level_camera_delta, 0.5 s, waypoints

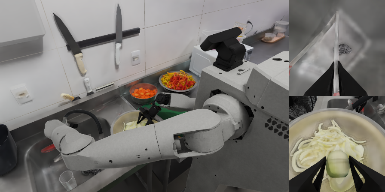R -29 832 756, -63 65 -43, -57 -1 82, 63. L -456 929 683, 25 96 14, 94 -20 -29, 10. Camera 1140, -1 62 79, 100 1 0

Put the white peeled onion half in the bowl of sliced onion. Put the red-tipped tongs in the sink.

R499500500500500500527 L535598542510503496490
